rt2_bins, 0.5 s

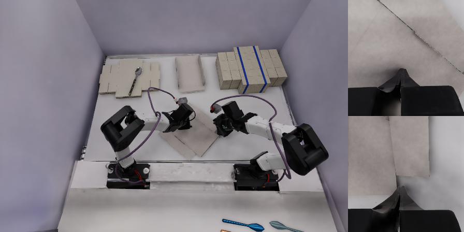R 201 -149 22, 28 40 -87, 67 -73 -12, 0. L 248 8 20, 53 -34 -78, -5 -93 37, 0. Camera -195 47 964, 46 4 -88, 1 -100 -4

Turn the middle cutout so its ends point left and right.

0 98 147 129 134 118 83 255 128 128 128 129 128 129 255
